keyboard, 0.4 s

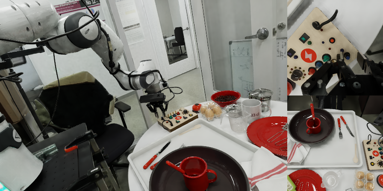R -33 494 904, -1 100 -1, -95 0 32, 36. Camera 551, -10 35 93, 96 27 0

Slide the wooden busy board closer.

> f1 s1
